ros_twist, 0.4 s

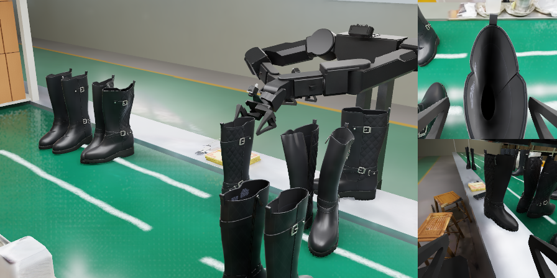R 386 -126 261, 33 92 -20, 94 -34 -1, 100. L 840 -72 272, 82 -5 -57, -5 -100 2, 99. Base. Camera 2012 825 769, -69 -63 -34, -67 74 0

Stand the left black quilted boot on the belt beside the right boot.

right_twist: {linear: {x: 0.000, y: 0.000, z: 0.000}, angular: {x: 0.00, y: 0.00, z: 0.00}}
right_gripper: {position: 0.100}
left_twist: {linear: {x: -0.048, y: -0.011, z: 0.000}, angular: {x: 0.01, y: 0.02, z: 0.03}}
left_gripper: {position: 0.100}
cmd_vel: {linear: {x: 0.000, y: 0.000}, angular: {z: 0.000}}
